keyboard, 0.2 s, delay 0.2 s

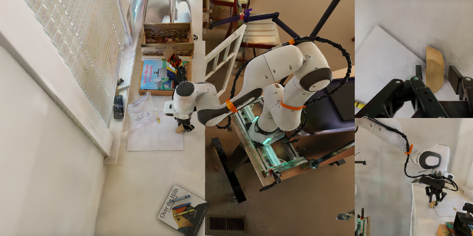R 24 1058 492, 0 100 0, 64 0 -77, 41. Camera 1080, 0 89 46, 100 0 0

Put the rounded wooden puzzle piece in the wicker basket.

> x41
